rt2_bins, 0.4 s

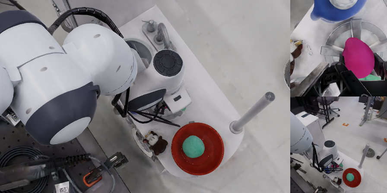R 578 3 52, 1 0 -100, 71 71 0, 48. Camera 373 -220 1232, 13 21 -97, 85 -53 0

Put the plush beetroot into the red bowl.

0 129 126 133 128 128 127 231
